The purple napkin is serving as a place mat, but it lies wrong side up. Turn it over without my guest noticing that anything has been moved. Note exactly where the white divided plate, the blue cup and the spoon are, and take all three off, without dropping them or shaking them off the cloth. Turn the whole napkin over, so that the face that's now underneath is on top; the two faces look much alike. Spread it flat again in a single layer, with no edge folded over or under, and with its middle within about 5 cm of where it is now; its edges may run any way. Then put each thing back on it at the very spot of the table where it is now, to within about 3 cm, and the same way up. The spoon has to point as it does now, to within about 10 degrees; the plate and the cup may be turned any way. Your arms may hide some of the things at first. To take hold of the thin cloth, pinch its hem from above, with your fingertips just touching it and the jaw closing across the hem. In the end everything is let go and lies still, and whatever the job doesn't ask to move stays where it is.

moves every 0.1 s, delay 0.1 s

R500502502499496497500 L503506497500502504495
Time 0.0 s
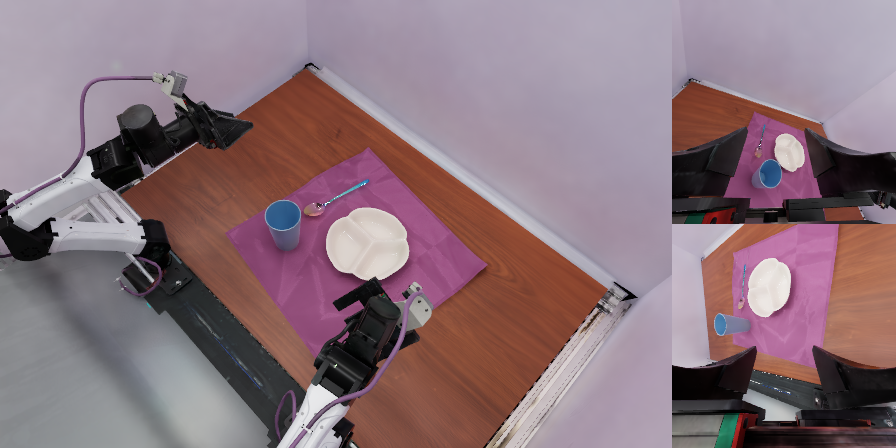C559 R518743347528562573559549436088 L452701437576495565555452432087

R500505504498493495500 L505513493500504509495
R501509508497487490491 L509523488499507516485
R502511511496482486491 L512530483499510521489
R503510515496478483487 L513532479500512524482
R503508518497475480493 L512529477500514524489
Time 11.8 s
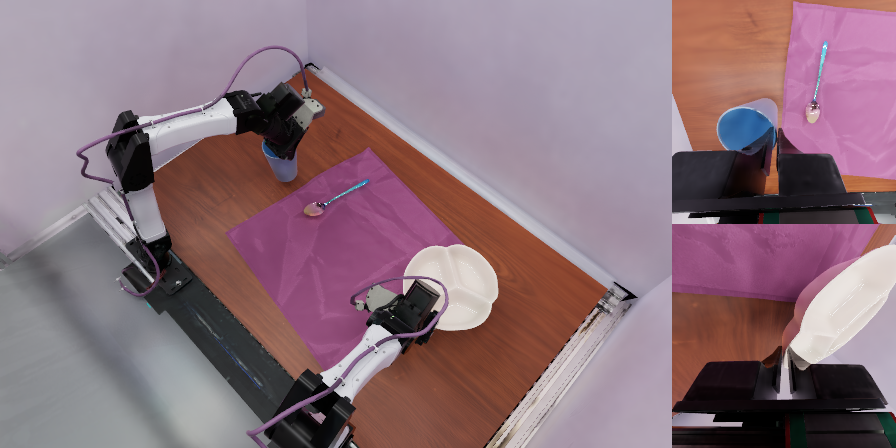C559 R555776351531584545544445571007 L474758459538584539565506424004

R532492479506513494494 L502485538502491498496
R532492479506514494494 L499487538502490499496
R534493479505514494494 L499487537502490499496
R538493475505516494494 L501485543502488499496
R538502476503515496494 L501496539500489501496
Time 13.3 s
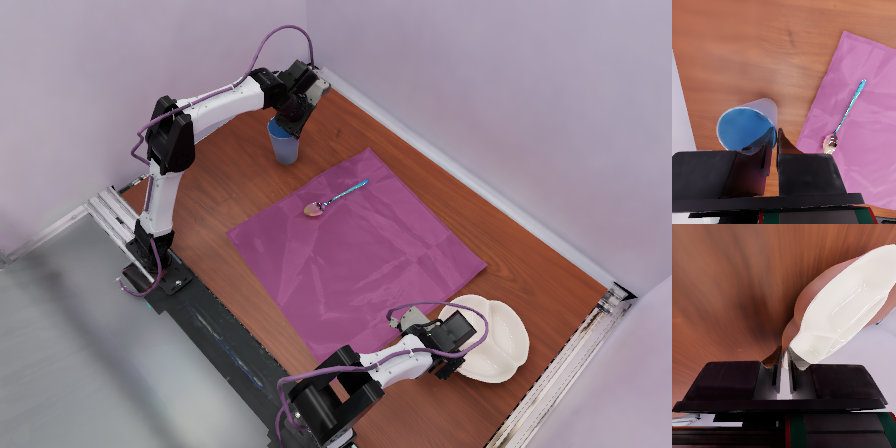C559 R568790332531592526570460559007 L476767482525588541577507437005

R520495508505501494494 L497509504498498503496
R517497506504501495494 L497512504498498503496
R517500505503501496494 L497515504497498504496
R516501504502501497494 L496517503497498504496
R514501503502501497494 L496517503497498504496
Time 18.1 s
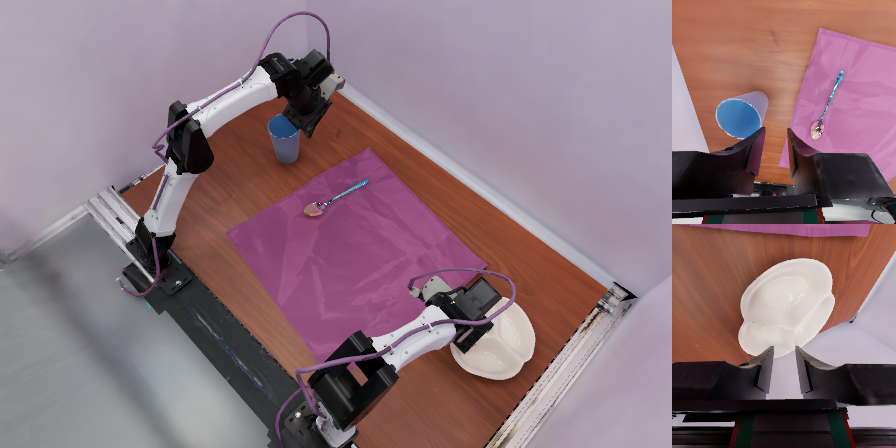C559 R579776346531590529570457558033 L483757475522591534572508432031

R513496532497505502500 L514531462490507505500
R510498527498504502500 L511533465490506505500
R508501526497504502500 L513538464490507506500
R506503525497505502500 L515540466490507505500
R509503532497505502500 L517543465490507505500
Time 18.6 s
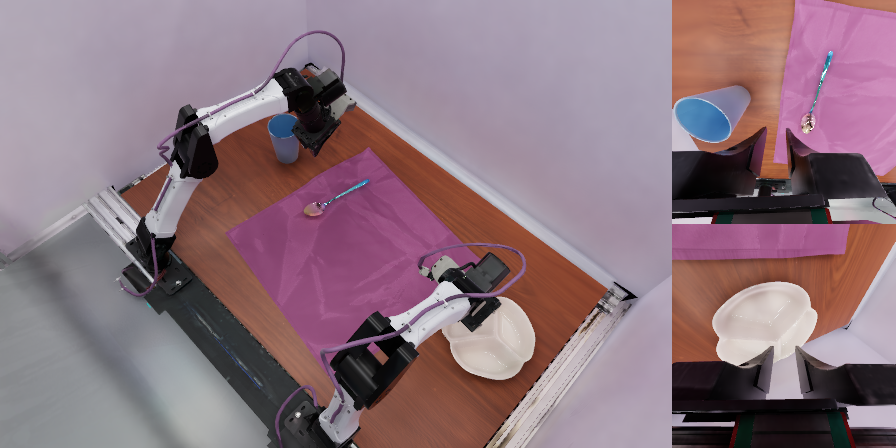C559 R584776357529592527571460557033 L487764465520594527567507426027

R506503527497504502500 L514538469491506504500
R504506528497505502500 L513539469491506504500
R503508529496505502500 L512539470491505504500
R504510536496505502500 L512542469491505504500
R501514540496504502500 L510541470492505504500
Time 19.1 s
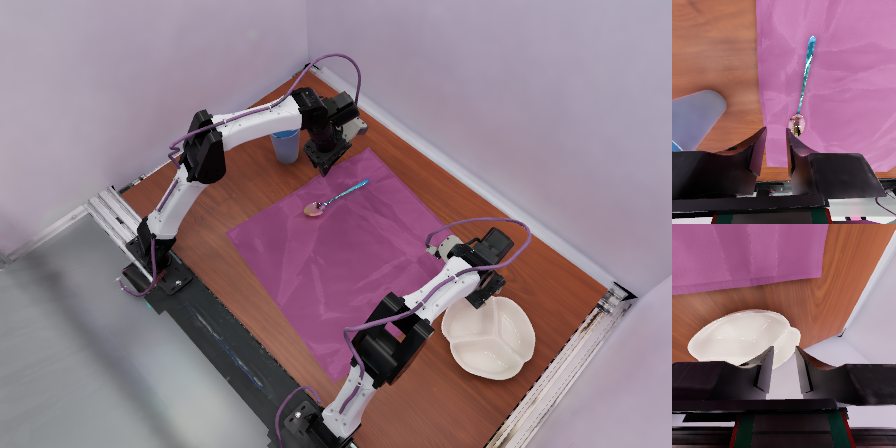C559 R589777371528593525573463557033 L493774456519596520561504421027

R497517538496505502500 L507538472492505504500
R495517535496505502500 L506531477493504503500
R495512522497505501500 L504522484494502502500
R495511518497505500500 L500517487495501503500
R494510514497505500500 L497514489495501503500
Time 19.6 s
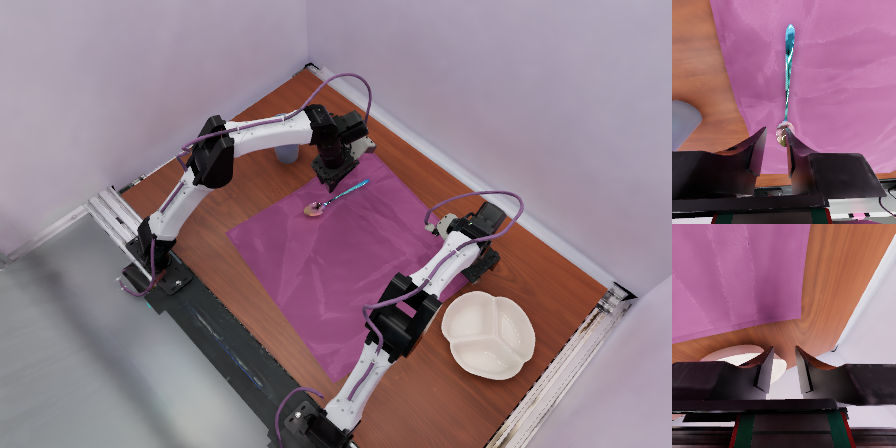C559 R589784386525594523574466558033 L497783451518597515557502418027

R496509517497505499500 L496512489495501503500
R495510517497504500500 L496511489496501503500
R493510512497504500500 L496511489496501503500
R494507508497504500500 L496511490496501503500
R496505506497504500500 L496509492497500503500
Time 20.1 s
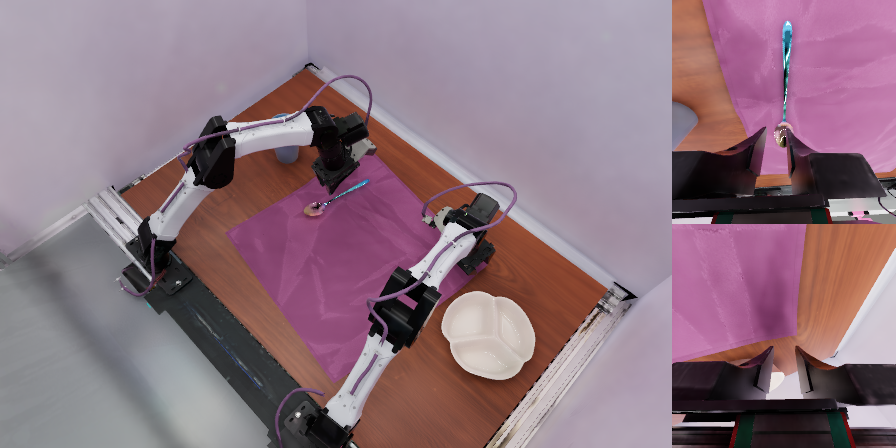C559 R589788393525594522575467557033 L497784449518598513556501417027

R497504507498503499500 L497506496
R496504507498503499500 L497502499
R494506505497503499500 L498499500
R495505506498503499500 L498499500
R496503504498503499500 L498499500
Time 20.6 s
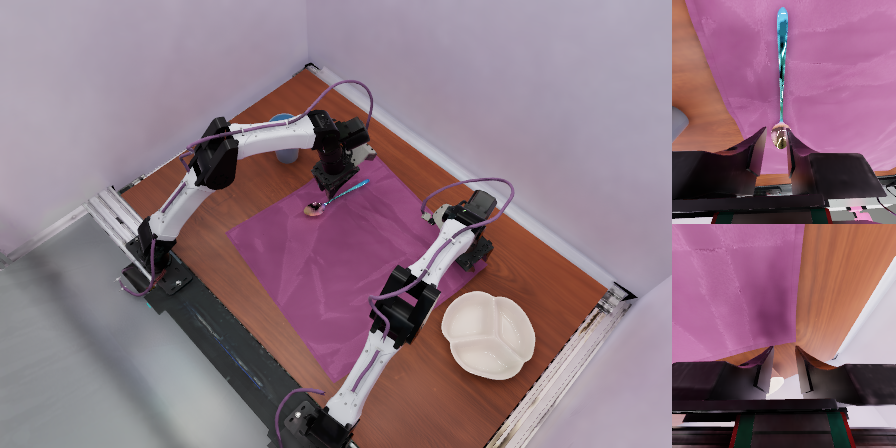C559 R588789396525595521576468556033 L497786448516598511556500417027

R496502501498502499500 L498499500
R497500499498502499500 L498498500
R497500499498502499500 L499498500
R498500499498502499500 L499498500
R498499500499502499500
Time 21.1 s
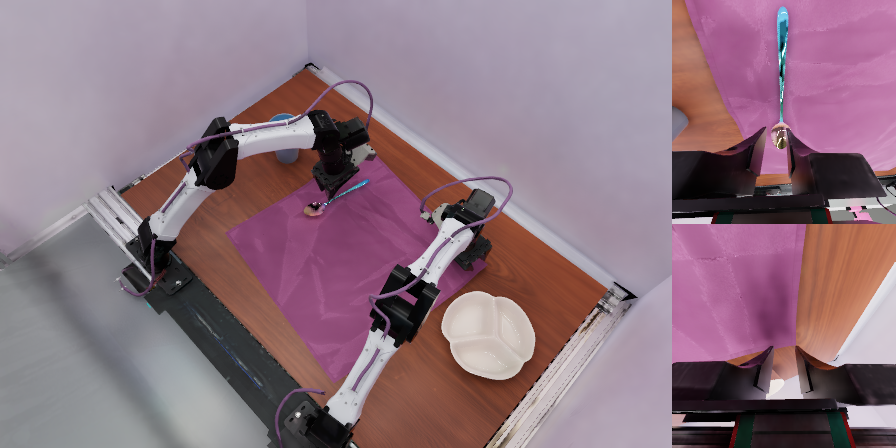C559 R588790397525595520576468556033 L497786448516598511556500417027

R498500500
R498501500 L501498501
L501498501
L501498501
L501498501
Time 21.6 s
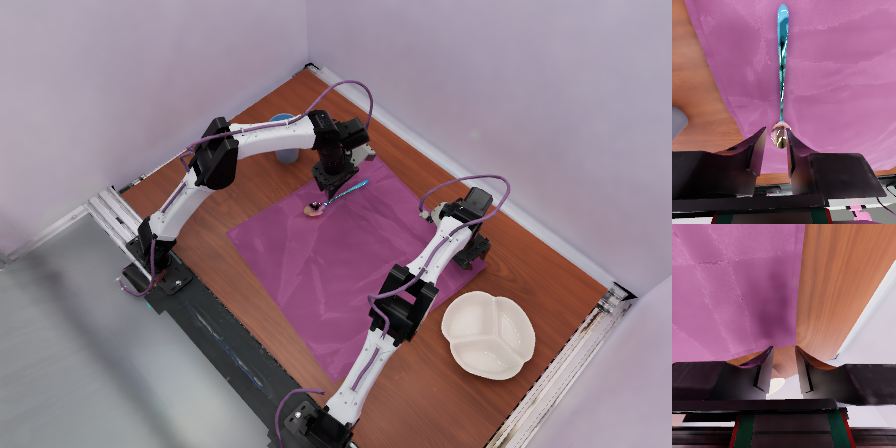C559 R587789397526595519577468555033 L496786448516598511556500417027

L501498501
L501498501
L501499501
L501498501
hold
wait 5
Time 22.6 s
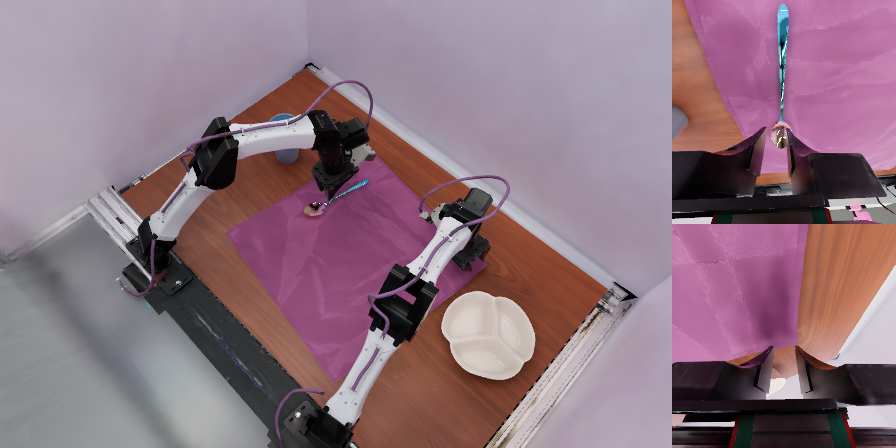C559 R587790396526595518577469555033 L496787448515598511556500417027

hold
R501498501
R501498501
R500498501
R500498501 L499500499
L497502497
L496503496
L494504494
L495502493
L497498494501500497500
L498496493501500496500
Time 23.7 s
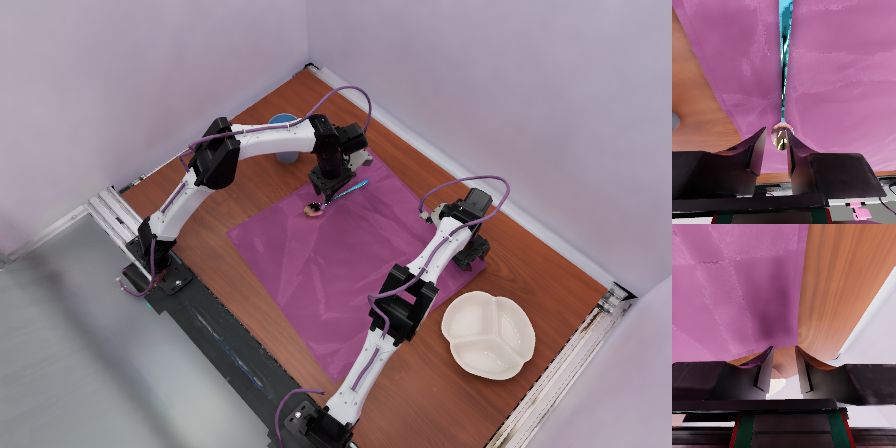C559 R587790396526595518577468555033 L494790446512599509556501417027

L500494494502500495500
L500495494502500495500
L499497494501500496500
L499498494501500496500
L499498494501500496500
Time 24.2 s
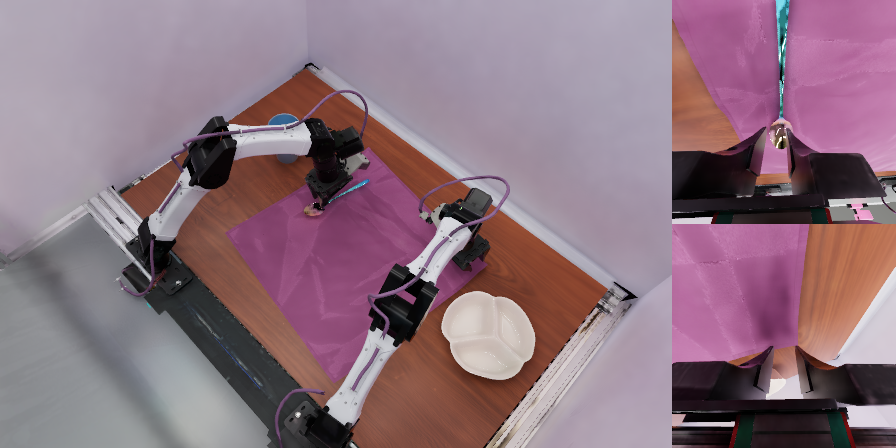C559 R587790396526595518577468555033 L492791444513599509556501417027

L498499494501500497500
L499499494502500496500
L500498494502500496500
L499500495501500496500
L501500496501500496500
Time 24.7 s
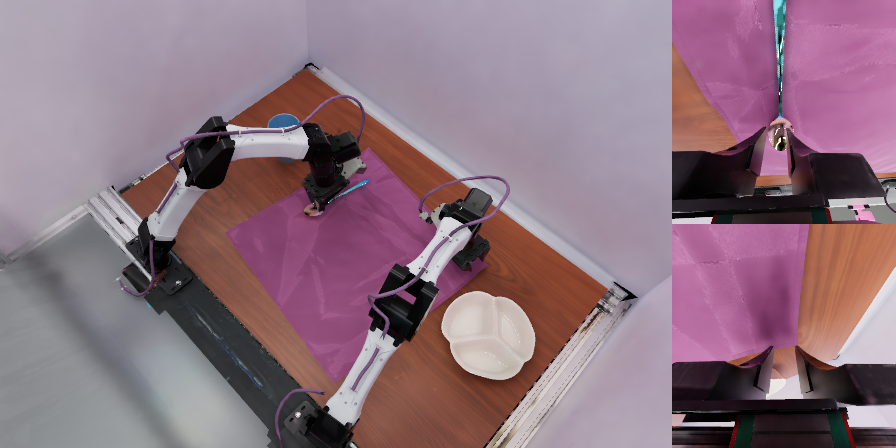C559 R587790396526595518577468555033 L490793442513599509556500417027

L501500497501500496500
L501502498501500497500
L502503498501500497500
L501503498
L501505498
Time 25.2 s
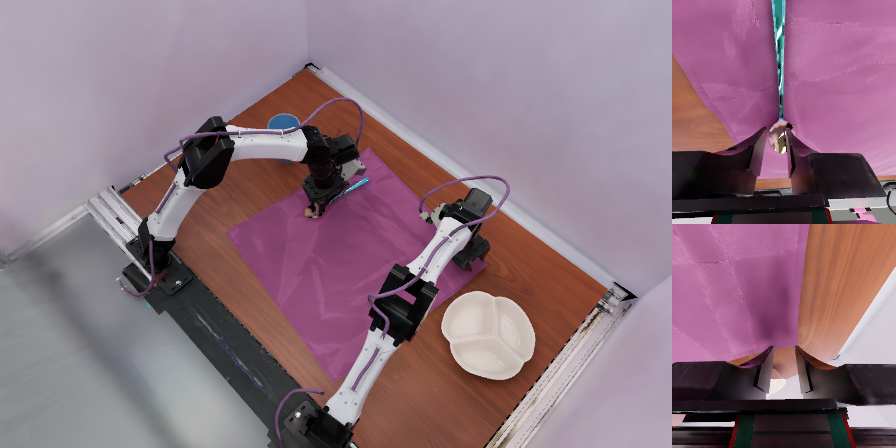C559 R587790396526595518577468555033 L490794442514598510556500417027

L500500500500500500500
hold
hold
hold
hold
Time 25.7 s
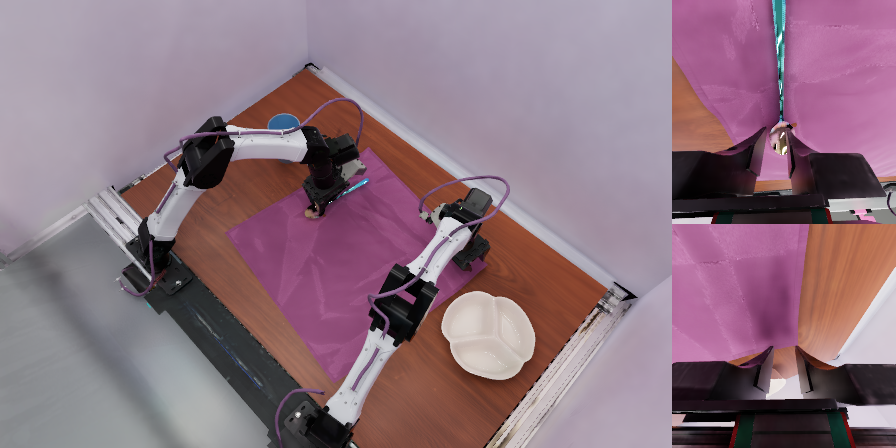C559 R587790396526595518577468555033 L490794442515598510556500417027

L501498500
L501498500500500500473
L501499500500500500473
L500500500500500500483
L498503499500500500493
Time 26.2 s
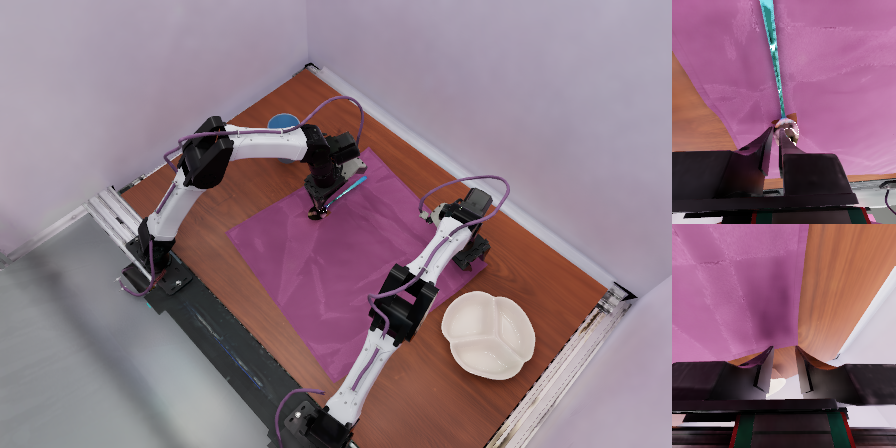C559 R587790396526595518577468555033 L491793442515598510556499417008

L498504499500500500493
L498504499500500500494
L498504499
L498504499
L498503499
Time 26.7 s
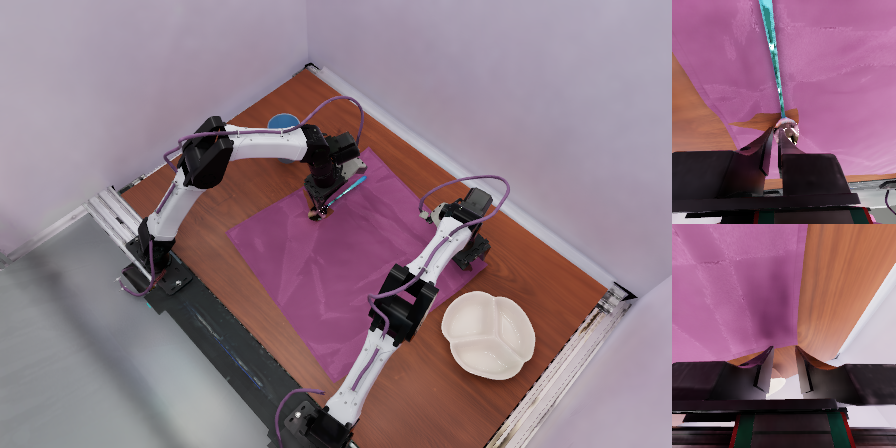C559 R587790396526595518577468555033 L491793442516598510556499417007

L498503499
L498503499
L498503499
L498503499
L498503499
L497489500501500498494
L496476500502500495494
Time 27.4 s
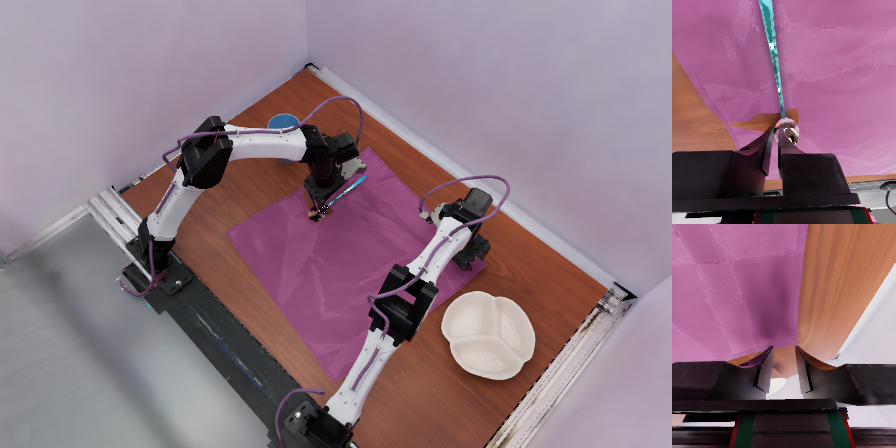C559 R587790396526595518577468555033 L491793442516598510556499417007

L489456502504500491494
L483437504506500487494
L474442508506500487495
L468454510506500489495
L461474514505500494495
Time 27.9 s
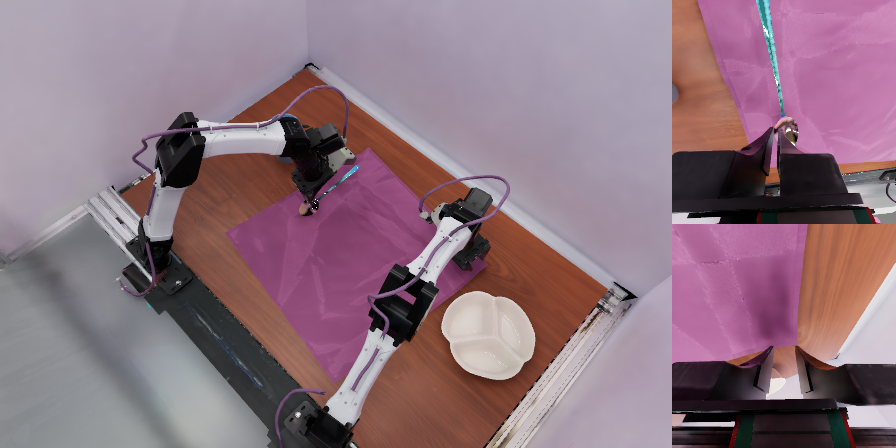C559 R587790396526595518577468555033 L484780441525596514556498417005

L470490512504501498495
L470495511503502499495
L470492511504502497495
L462490512505502496495
L471486513505502496495
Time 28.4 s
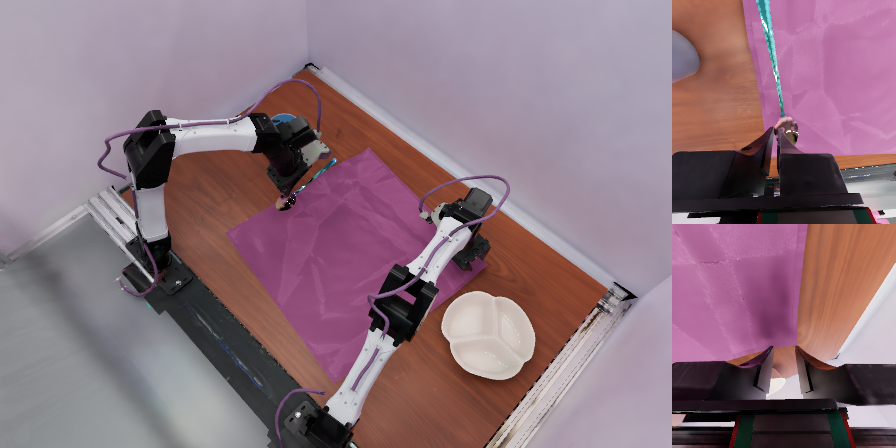C559 R587790396526595518577468555033 L468779443523596516557500418005

L473486513505502495495
L472489512505503496495
L461494510504503498495
L469492509503502498495
L471490510504503496495
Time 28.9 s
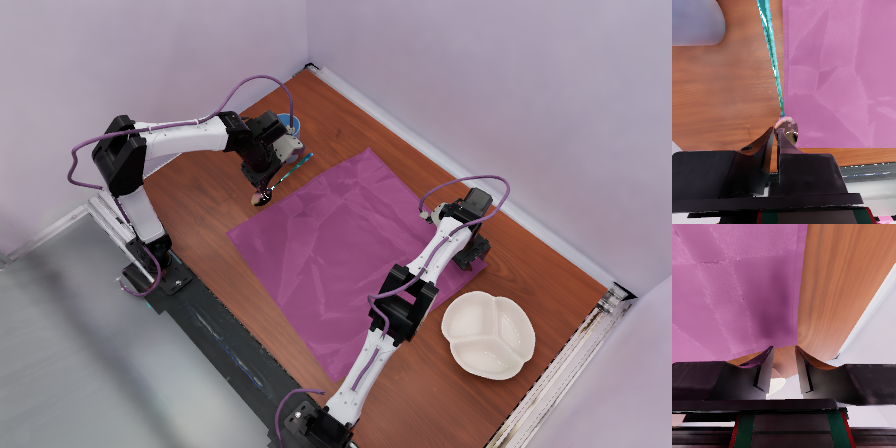C559 R587790396526595519577468555033 L453777446524595520558502418005

L470492509504503497495
L461495508503503498495
L469493509503503498495
L470494508503504498495
L468498506502505498495
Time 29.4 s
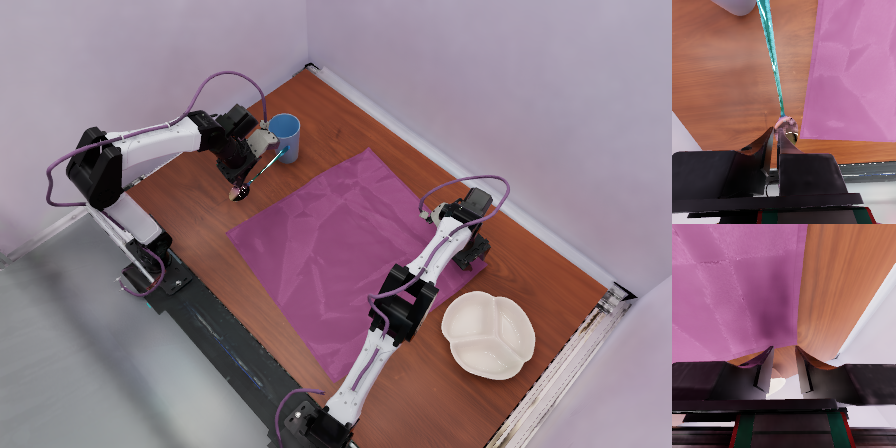C559 R587790396526595519577468555033 L439776449525594524559505419005

L463501505501504499495
L473498506502504499495
L486505504498505501495
L494513500494505503495
L495520499491504505495
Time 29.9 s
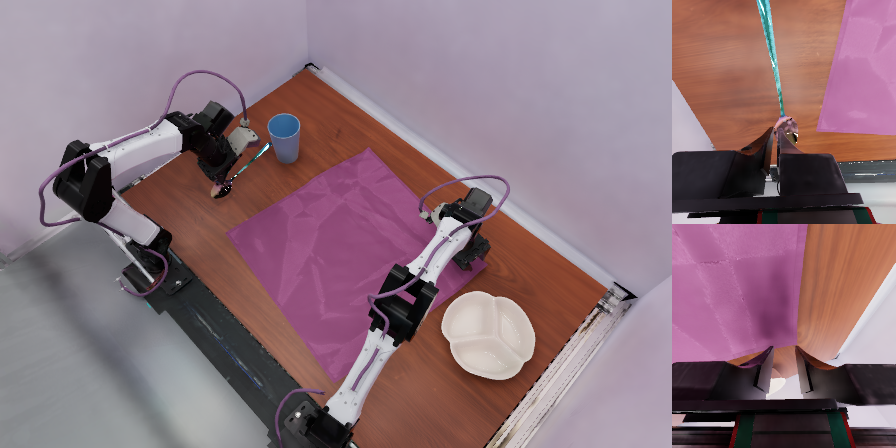C559 R587790396526595519577468555033 L428776451525593526559507419005

L496518498492503504495
L498515499493502504495
L500512499494502502495
L501512500494502502495
L502510500494502502495
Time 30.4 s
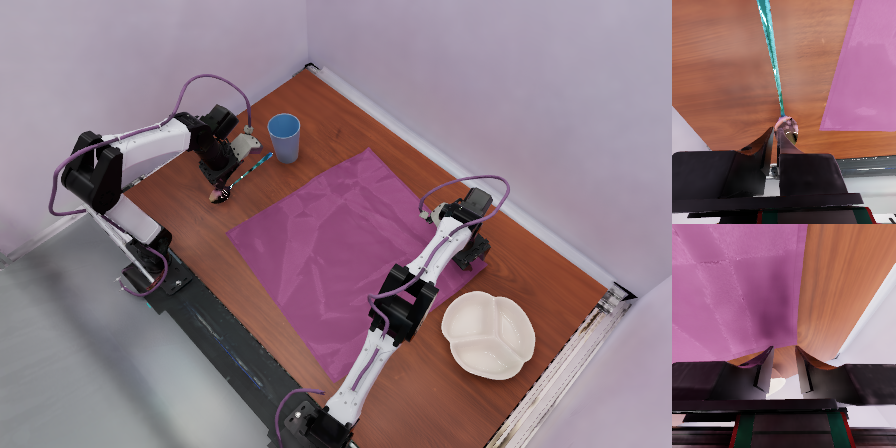C559 R587790396526595519577468555033 L426782450520596518557504418005

L502509501495502502495
L502508502495501501495
L503508502495501502495
L503507503495501501495
L504504504497501500495
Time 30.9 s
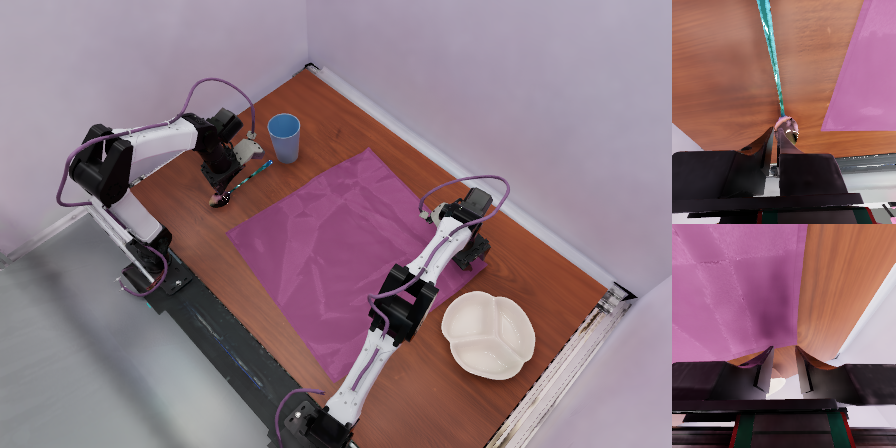C559 R587790396526595519577468555033 L426787449515598512556501417005

L505500505
L505497506499501498522
L505497505499501498522
L505497505499501498520
L505497505
